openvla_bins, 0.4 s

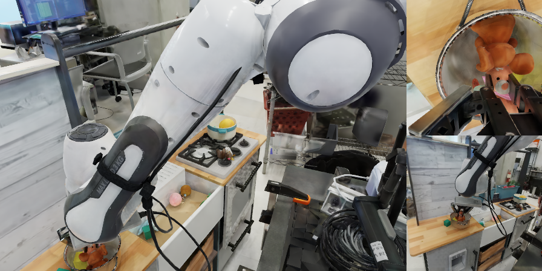R -275 268 702, -19 81 56, -79 21 -57, 22. Camera 635, 0 -87 -50

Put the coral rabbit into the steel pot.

128 131 130 129 128 129 125
